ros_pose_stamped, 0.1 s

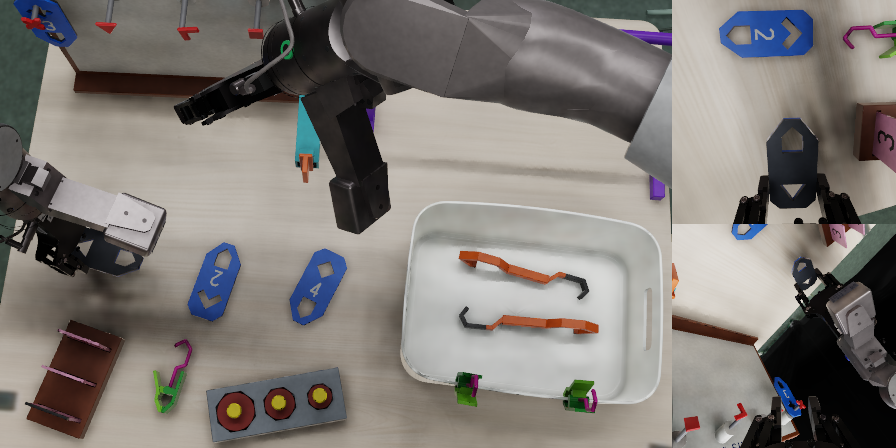R 430 151 290, 7 65 -76, -66 60 45, 25. L 349 308 64, -9 -13 -99, -97 25 6, 43. Camera 124 9 975, 28 2 -96, 7 -100 0
right_pose: {position: {x: 0.4298, y: 0.1514, z: 0.2904}, orientation: {x: -0.317, y: 0.882, z: 0.312, w: 0.154}}
right_gripper: {position: 0.0254}
left_pose: {position: {x: 0.3485, y: 0.3080, z: 0.0637}, orientation: {x: 0.613, y: -0.786, z: 0.025, w: 0.078}}
left_gripper: {position: 0.0434}

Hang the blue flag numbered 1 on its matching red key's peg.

right_pose: {position: {x: 0.4215, y: 0.1368, z: 0.2714}, orientation: {x: -0.248, y: 0.895, z: 0.347, w: 0.129}}
right_gripper: {position: 0.0257}
left_pose: {position: {x: 0.3584, y: 0.2949, z: 0.0970}, orientation: {x: 0.646, y: -0.752, z: 0.058, w: 0.116}}
left_gripper: {position: 0.0327}
